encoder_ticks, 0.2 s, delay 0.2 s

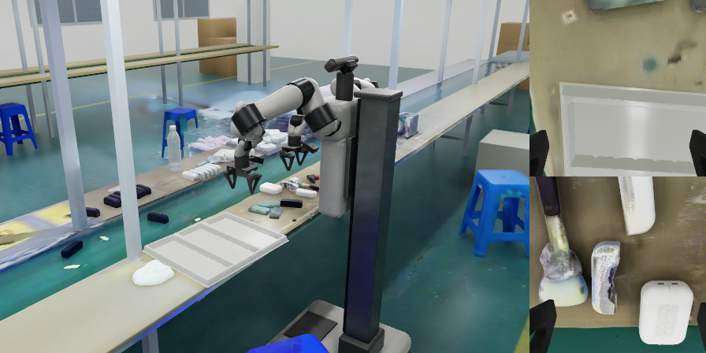R joints -31 79 -42 -136 -37 -45 -72, 291 -172 123, -3 3 -100, 0 100 3, 89. L joints -54 73 -75 -142 -7 58 -57, 299 175 126, 0 -1 -100, -100 2 0, 89. Camera -785 1532 807, 55 -76 -34, -81 -59 0
1699,2947,1571,497,1627,1534,1225,89,1431,2880,1193,429,1973,2704,1399,89

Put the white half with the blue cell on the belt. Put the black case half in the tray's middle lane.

1713,2923,1576,534,1598,1530,1228,50,1411,2838,1132,425,1893,2675,1369,50
